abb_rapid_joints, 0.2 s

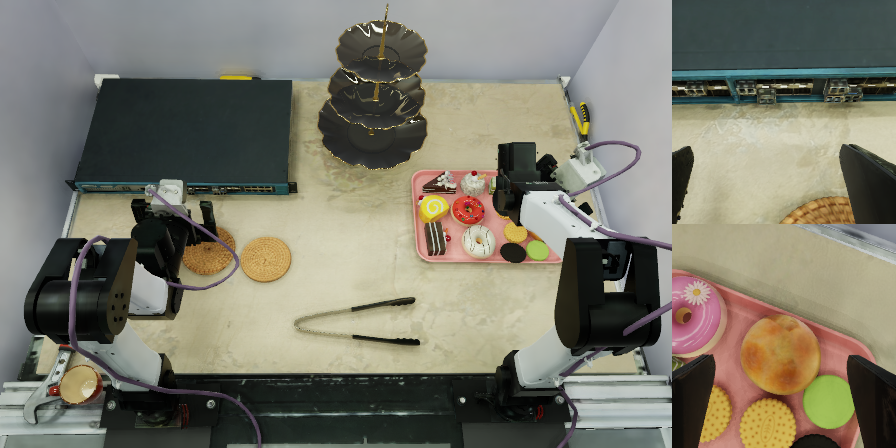R joints 1 92 52 -19 54 51, 338 -423 90, 30 -80 -52, -93 -36 3, 80. L joints -1 97 14 70 0 2, 370 299 53, 97 -2 -23, -2 -100 -3, 88. Camera -147 16 954, 47 -2 -88, -2 -100 1
T_ROB_R: MoveAbsJ [0.9,91.6,52.2,-18.6,53.5,51.4], vmax, fine, tool0;
T_ROB_R: g_MoveTo 80.4;
T_ROB_L: MoveAbsJ [-0.6,96.5,13.8,69.9,0.2,2.3], vmax, fine, tool0;
T_ROB_L: g_MoveTo 87.8;

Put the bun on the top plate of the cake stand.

T_ROB_R: MoveAbsJ [-2.1,96.5,47.7,-5.2,51.1,46.5], vmax, fine, tool0;
T_ROB_R: g_MoveTo 81.4;
